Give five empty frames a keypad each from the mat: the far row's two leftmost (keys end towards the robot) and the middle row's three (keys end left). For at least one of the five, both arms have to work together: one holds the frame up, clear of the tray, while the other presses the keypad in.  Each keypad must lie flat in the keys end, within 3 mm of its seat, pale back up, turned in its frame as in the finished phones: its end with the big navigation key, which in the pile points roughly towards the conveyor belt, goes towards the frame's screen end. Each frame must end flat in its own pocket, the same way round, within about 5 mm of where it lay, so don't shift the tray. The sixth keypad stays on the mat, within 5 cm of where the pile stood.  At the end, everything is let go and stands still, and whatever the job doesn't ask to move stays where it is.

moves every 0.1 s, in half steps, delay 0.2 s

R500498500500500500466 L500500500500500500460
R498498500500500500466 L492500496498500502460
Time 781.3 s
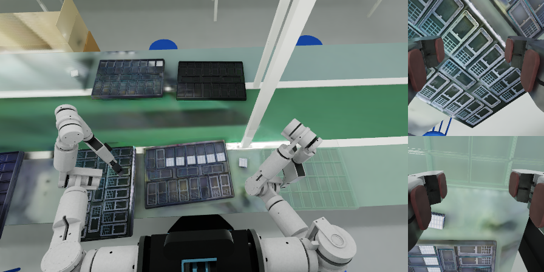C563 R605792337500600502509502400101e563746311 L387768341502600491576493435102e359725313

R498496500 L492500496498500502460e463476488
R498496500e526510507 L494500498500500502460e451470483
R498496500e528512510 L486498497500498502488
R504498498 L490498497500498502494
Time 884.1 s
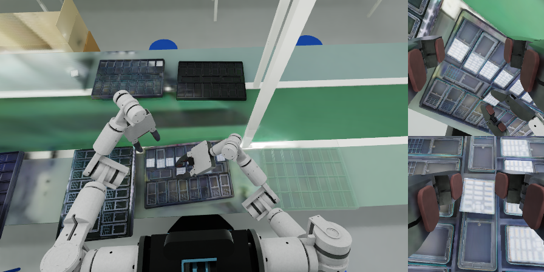C563 R466813349433573488484502599053e583766303 L424783381500600502580499559101e388721323

R504506506e500494508
hold
hold
hold
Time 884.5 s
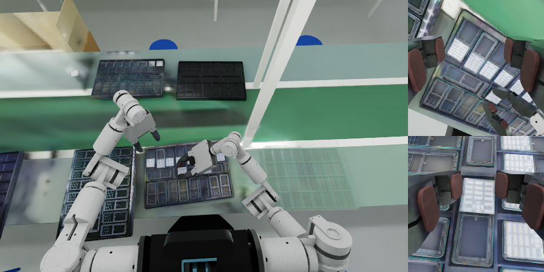C563 R467815350434574486481502598053e584764305 L424783381500600502580499559101e388721323

hold
R498502498
hold
R498502500e523494511
R498502500e529492516
R506506502
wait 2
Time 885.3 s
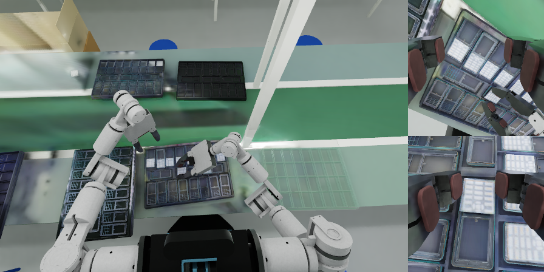C563 R467816350434574486481502598053e586764306 L424783381500600502580499559101e388721323

hold
R500500502500500500512
R500500500498500500512
hold
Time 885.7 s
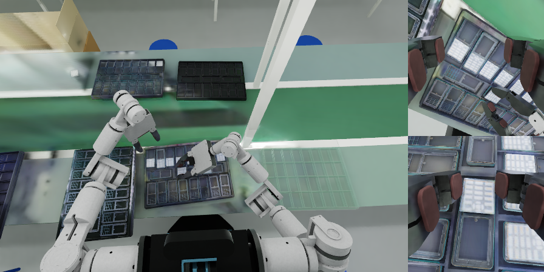C563 R466816350434574486481502598062e587764306 L424783381500600502580499559101e388721323

Re514498505
Re514498505
hold
R498478500500500500539
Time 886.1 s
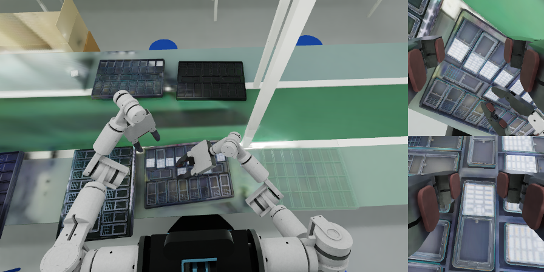C563 R466816350434573485481503598064e587763307 L424783381500600502580499559101e388721323

R498460500500500500539
R498474502502500502511
R500492500e518494509
Re516494509
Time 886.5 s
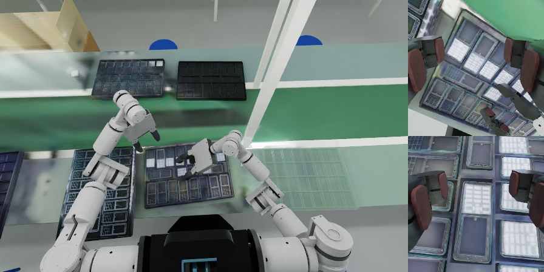C563 R467811351434574486481502598101e588762309 L424783381500600502580499559101e388721323

R502502502
R500500500
hold
hold
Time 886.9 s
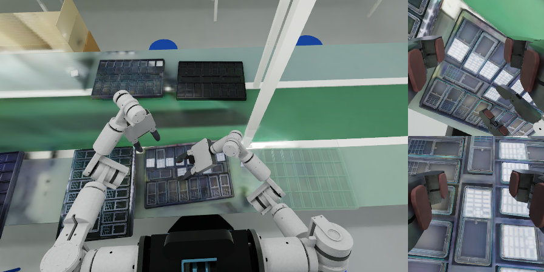C563 R466810350433573486481502598101e589761309 L424783381500600502580499559101e388721323

hold
hold
hold
R526494501496502504500e520508497
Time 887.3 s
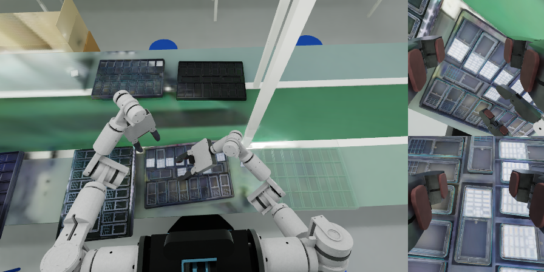C563 R467811350433573486481502598101e593763308 L424783381500600502580499559101e388721323

R594474505491506512500e573530482
R670454512491508520500e628546461
R716446510497512522500e657548443
R712450504505512514500e646536432
R648470498508508506500e595518451
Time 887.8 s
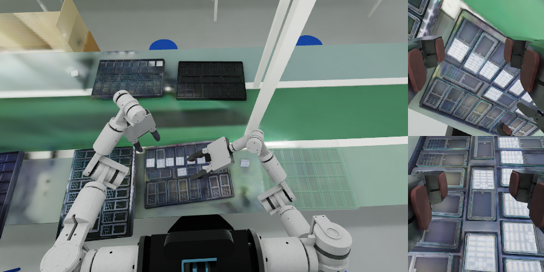C563 R497801351424563486486505599101e609768303 L424783381500600502580499559101e388721323

R560490501e539506478
R510500501
hold
hold
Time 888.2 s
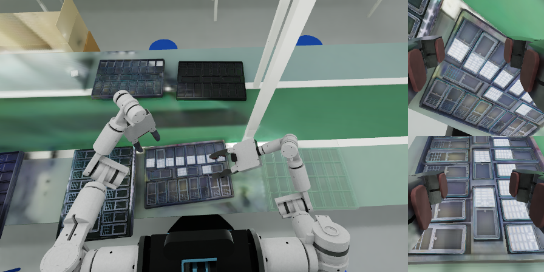C563 R517797351422562491490501600101e626772296 L424783381500600502580499559101e388721323

hold
R512506505e504498502
R543524518496500500500e518494501
R580542535494500502500e534488502
R612550546494502504500e548484499
R630548547494506508500e556482495
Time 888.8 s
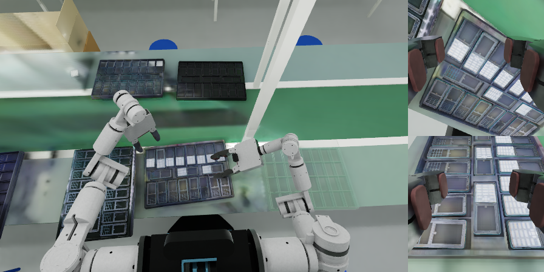C563 R525802354421560489488503599101e629770295 L424783381500600502580499559101e388721323

R634538544495508514500e559480491
R630526535497508516500e555480491
R615514528501508514500e548480493
R587506521501508514500e538484492
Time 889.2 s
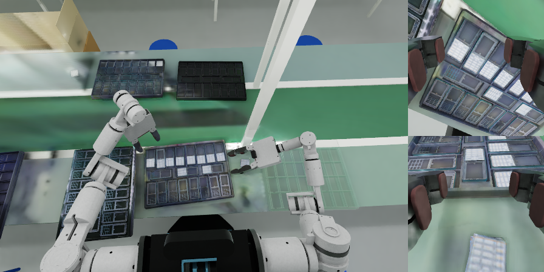C563 R553811363416553490491505600101e640767294 L424783381500600502580499559101e388721323

R551502511499506510500e522492493
R520500505e508498494
hold
hold
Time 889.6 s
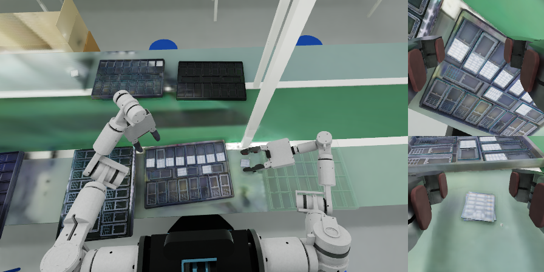C563 R566812366412547495496504600101e646764293 L424783381500600502580499559101e388721323

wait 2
R500508500e500504494
R502526504500504500500e499508490
R504532504e499510486
R502518498e500506492
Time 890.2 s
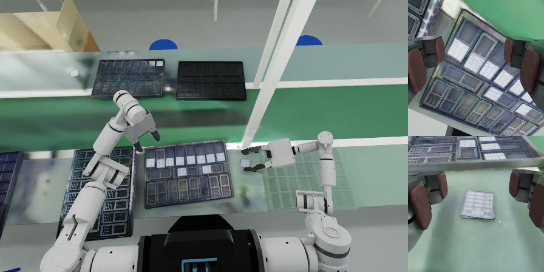C563 R566814367412547496497503600101e646764293 L424783381500600502580499559101e388721323

hold
hold
hold
hold
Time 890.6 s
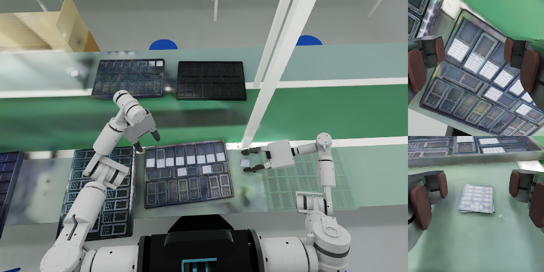C563 R567816366412547496497503600101e646765292 L424783381500600502580499559101e388721323

R502502500500502500461
R502504500500502500461
R502506498
R500504500
R500504500
hold
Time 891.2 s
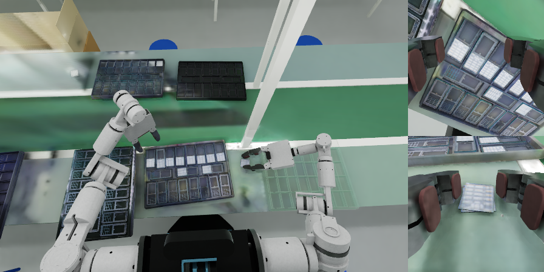C563 R567817366412547496498503600063e646765292 L424783381500600502580499559101e388721323

hold
R502502500
hold
R500502500
hold
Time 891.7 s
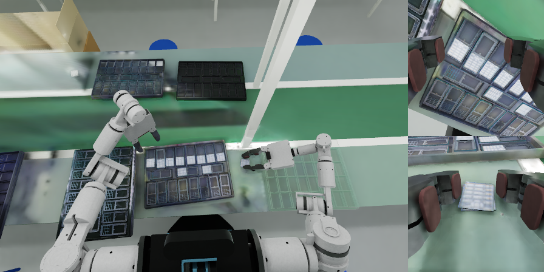C563 R567817366412547496498503600062e646765292 L424783381500600502580499559101e388721323

R500502500
R500502500
hold
R500502500
R500504500
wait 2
R500500500
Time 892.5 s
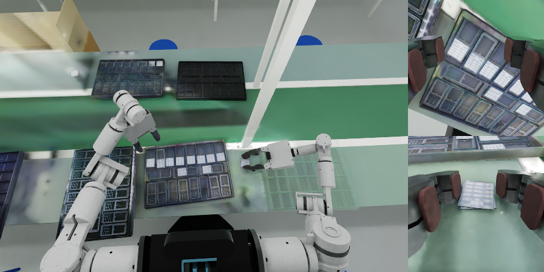C563 R567818366412547497498503600062e646765292 L424783381500600502580499559101e388721323

hold
hold
hold
R500502500
hold
R500502500500500500492
R500502500500500500491
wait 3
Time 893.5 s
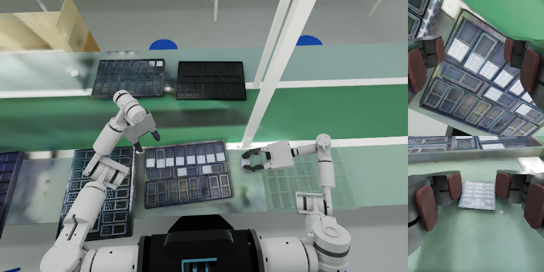C563 R567818367412547497498503600053e646765292 L424783381500600502580499559101e388721323

R500496500
R500490500
R500488500
R500456500
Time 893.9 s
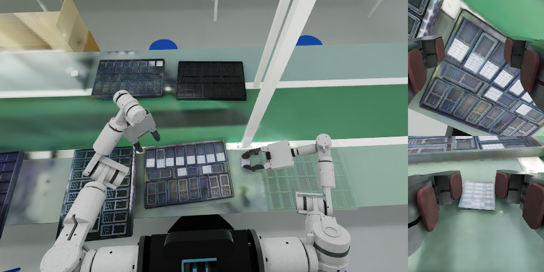C563 R567818367412547497498503600053e646765292 L424783381500600502580499559101e388721323

R500426500
R502454502
R502490502
hold
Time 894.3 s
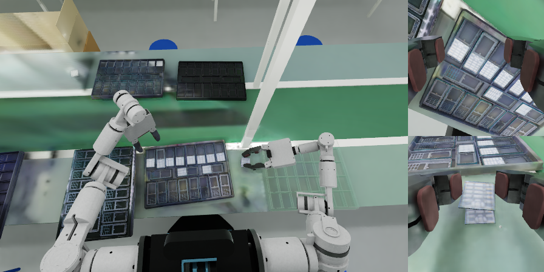C563 R566807366412546496498503600053e647765292 L424783381500600502580499559101e388721323

hold
R484504499e494504500
R436510496498498494500e474514503
R379514487497494490500e452524505
R329504472498492494500e432532504
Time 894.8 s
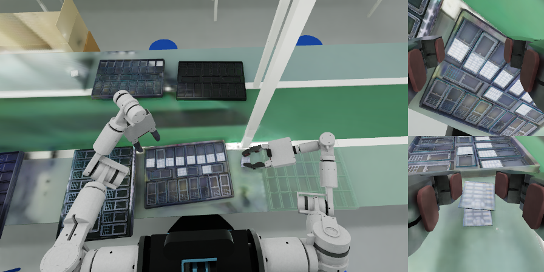C563 R562809367413549497498504600053e644766292 L424783381500600502580499559101e388721323

R298486457500492496500e422538498
R285460440502492502500e418536495
R298440429504492508500e422530492
R340438431504492508500e436522492
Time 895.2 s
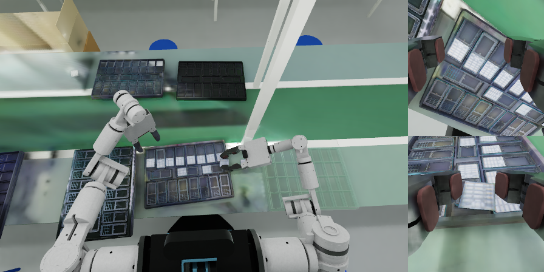C563 R520805359414551492494505600053e631772292 L424783381500600502580499559101e388721323

R403456452502496506500e460512494
R463480480e486506495
R494498496
hold
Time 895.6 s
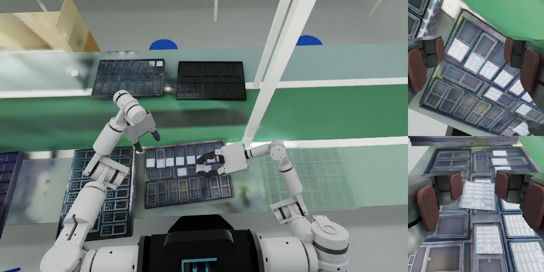C563 R496796348412547490490503599053e620776291 L424783381500600502580499559101e388721323

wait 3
R482500503500498502500e490500505
R435506510498498504500e461496518
R381514517496498508500e428492528
R335522511494496508500e398484536
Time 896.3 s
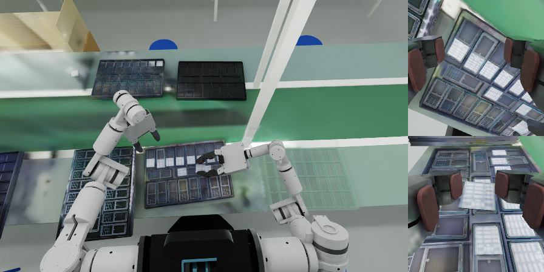C563 R492797351412546490491504599053e615775293 L424783381500600502580499559101e388721323

R310532499494494504500e378474539
R303540485500492500500e370464535
R315546474502492496500e374458527
R344544467504492494500e389456518
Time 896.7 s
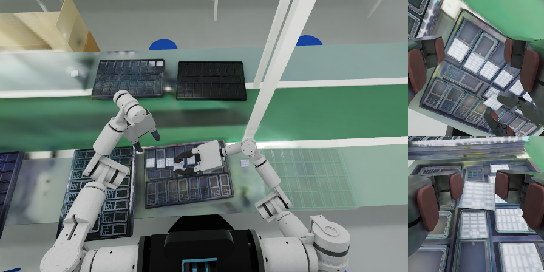C563 R453805352411543486487506599053e594771299 L424783381500600502580499559101e388721323

R385534472506494494500e413462509
R433520480506496494500e448476503
R474508491e480490501
R494500498
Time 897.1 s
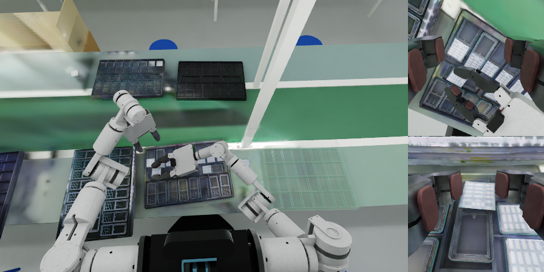C563 R427812346413547483482503598053e576764302 L424783381500600502580499559101e388721323

hold
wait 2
R502506500500498500500e500496504
R506512500500496500500e499488512
R508512502500496500500e499486514
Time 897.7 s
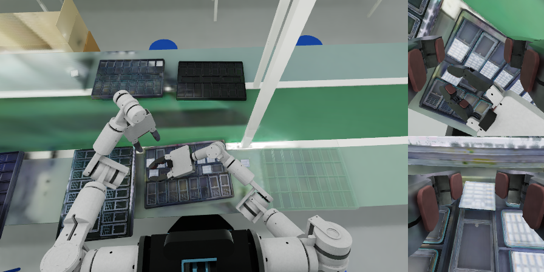C563 R426813346414547483482503598053e574762303 L424783381500600502580499559101e388721323

R504508502e500492508
hold
hold
hold
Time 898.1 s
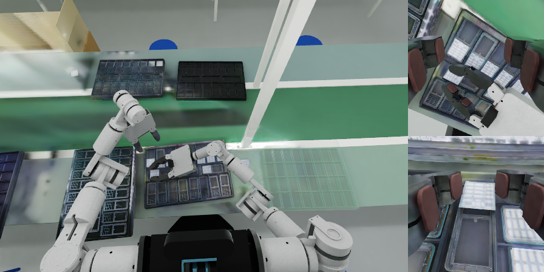C563 R427814346414547481480503598053e574761304 L424783381500600502580499559101e388721323

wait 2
R502502500
R502502498
R500504498e517492515
Re515490515
R506506502
hold
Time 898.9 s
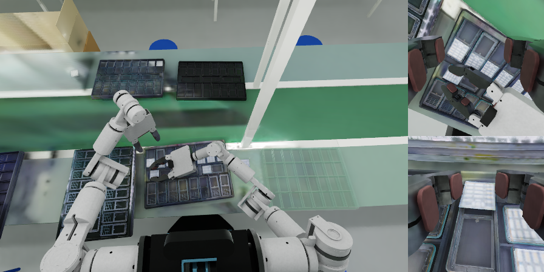C563 R427815346414547481480503598052e576761305 L424783381500600502580499559101e388721323

hold
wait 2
R504502502e502500502
R512506505e506502500
R516506505e508504500
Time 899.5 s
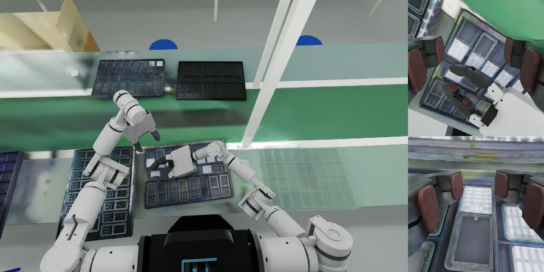C563 R428815346414547481480503598052e576760306 L424783381500600502580499559101e388721323

R508504500e504502500
hold
hold
hold
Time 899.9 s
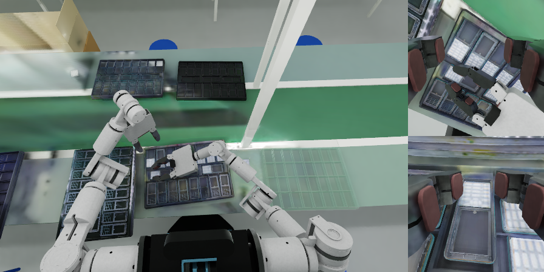C563 R429816347414548481480502598052e578761306 L424783381500600502580499559101e388721323

hold
R500500502
R500498502
hold
Re506494508
Re506494508
R502502502
R500500502
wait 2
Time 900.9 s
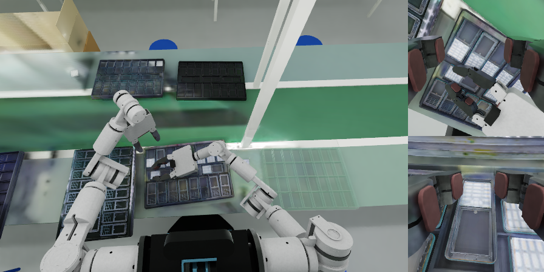C563 R429816346414547481480503598053e578760307 L424783381500600502580499559101e388721323

hold
hold
hold
R500500498498500500512
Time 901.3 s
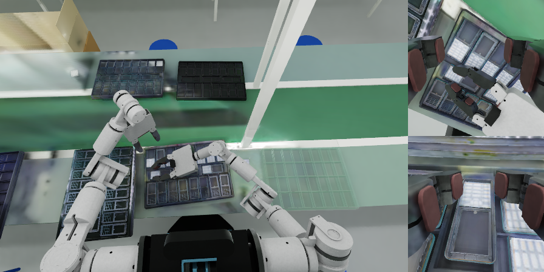C563 R429816346414547481480503598052e578760307 L424783381500600502580499559101e388721323

R500500500498500500512
hold
hold
hold
hold
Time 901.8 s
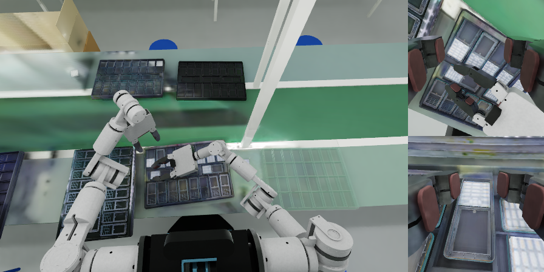C563 R430816347414547481480503598063e578760307 L424783381500600502580499559101e388721323

R500478500500500500539
R500460500500500500540
R498472500502500502511e519490517
R500494500e515492513
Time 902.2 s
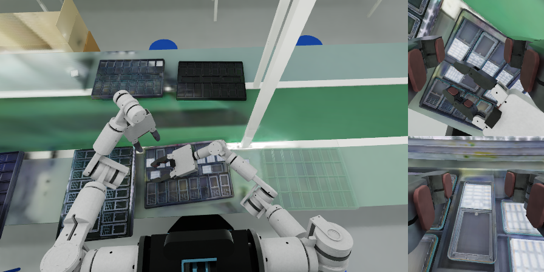C563 R429811347414547481480504598101e579760308 L424783381500600502580499559101e388721323

R506506502
hold
hold
hold
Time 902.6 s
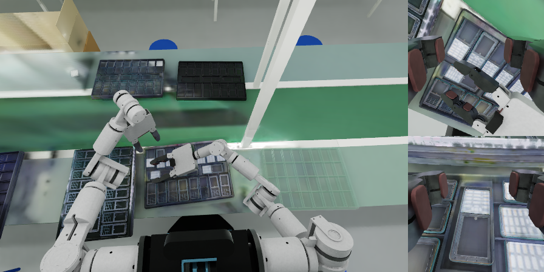C563 R430811347414547481480503598101e582759309 L424783381500600502580499559101e388721323

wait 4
R510462501
R520426501
R524414505
R524414505e534474530
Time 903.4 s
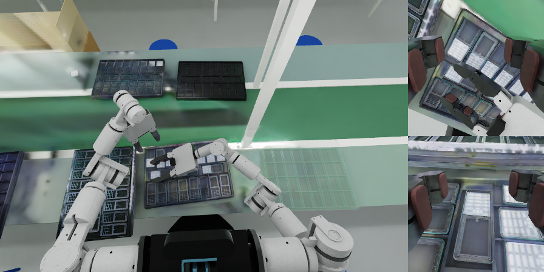C563 R432803346414547481480503598101e584758311 L424783381500600502580499559101e388721323

R514452503e523480521
R506492502
hold
hold
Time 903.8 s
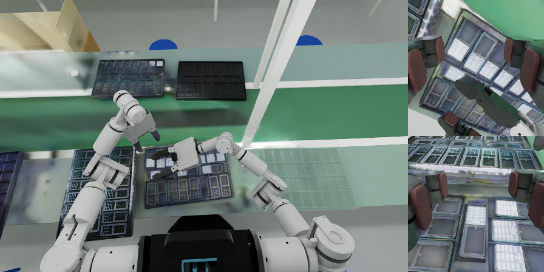C563 R434791347413547481480502598101e589755315 L424783381500600502580499559101e388721323

hold
hold
hold
hold
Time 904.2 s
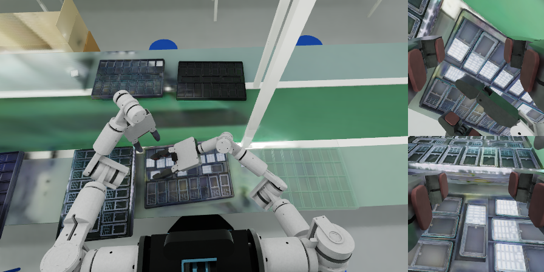C563 R434791347413547481480502598101e589755315 L424783381500600502580499559101e388721323

hold
hold
hold
hold
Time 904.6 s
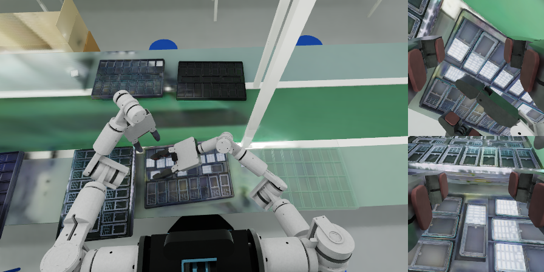C563 R434791347413547481480502598101e589755315 L424783381500600502580499559101e388721323

hold
hold
hold
hold
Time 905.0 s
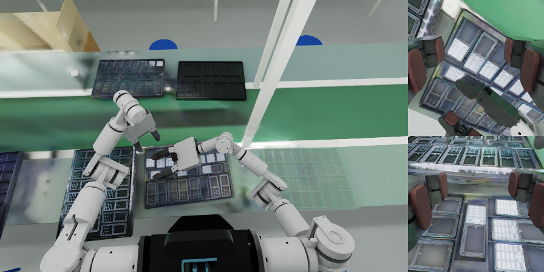C563 R434791347413547481480502598101e589755315 L424783381500600502580499559101e388721323

done
